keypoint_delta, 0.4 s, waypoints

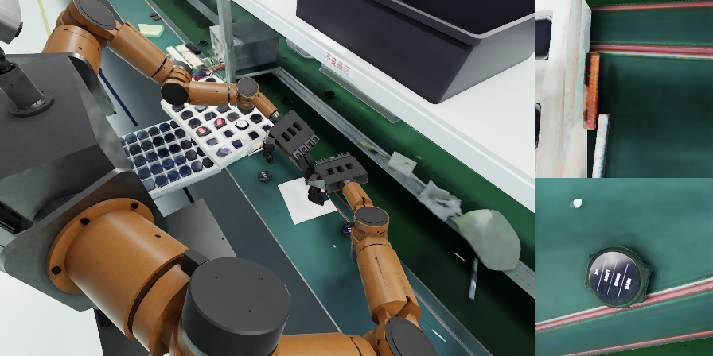R 198 775 508, 0 97 -26, -50 -22 -84, 80, tips -95 -68 154, -124 -150 154, -101 -171 151, -37 -90 43, -19 -109 35. L 68 785 667, -24 96 17, 96 25 -8, 136, tips -95 52 164, -169 196 130, -145 219 126, -37 91 42, -18 109 35. Camera 823, 0 80 60, 100 0 0

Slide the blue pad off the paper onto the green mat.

R500514500498500496502502503t500500500i499499500m499499499r500500500l500500499 L499509501497498500506502499i500500500m500500500r500500500l500500499
